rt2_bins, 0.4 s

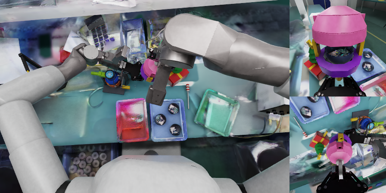R 410 -28 354, 37 9 -92, 24 95 19, 9. L 426 16 179, -24 -90 -36, -97 26 0, 20. Camera 138 3 855, 27 4 -96, 1 -100 -4

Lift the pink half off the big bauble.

0 123 109 130 119 132 127 255 128 128 129 128 128 128 255
